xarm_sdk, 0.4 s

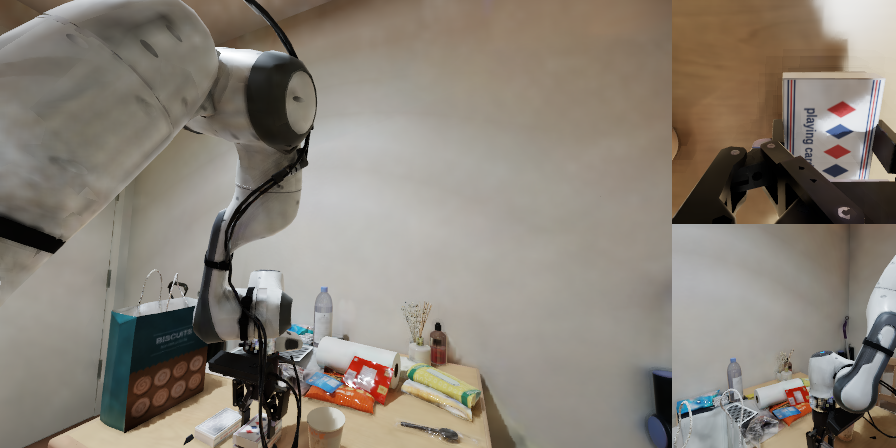R 499 91 39, -2 0 -100, 0 100 0, 65. Camera -32 -297 450, 92 38 8, 38 -93 3
arm.set_servo_cartesian([498.7, 91.3, 38.9, -179.9, -1.1, -179.9])
arm.set_gripper_position(629)

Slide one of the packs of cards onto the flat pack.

arm.set_servo_cartesian([503.8, 92.0, 30.2, -180.3, -0.3, -179.9])
arm.set_gripper_position(812)
